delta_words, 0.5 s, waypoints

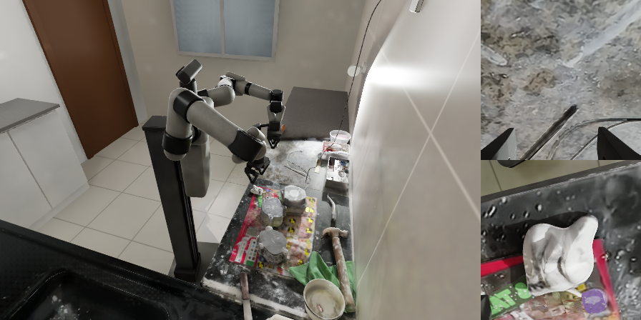R 77 729 925, -2 100 -5, 53 5 85, 82. L 165 657 1100, 0 100 0, 10 1 99, 42. Base. Camera 803, 0 56 83, 100 0 0

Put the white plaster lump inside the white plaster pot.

R right 8 down 55 near 17 cw 2 close 13 L right 0 tipaway 0 open 1 B500500500
